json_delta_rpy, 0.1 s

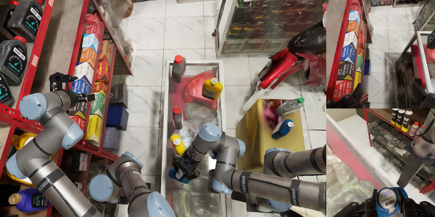R 71 33 201, -50 41 -76, 64 77 0, 38. L 370 444 435, 49 0 -87, 2 -100 1, 88. Camera 20 2 1246, 34 11 -93, 5 -99 -10

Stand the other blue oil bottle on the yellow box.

{"right": {"position": {"x": 0.6, "y": -0.5, "z": 9.0}, "rotation": {"roll": -0.2, "pitch": -0.2, "yaw": 0.0}, "grip": 0.00}}
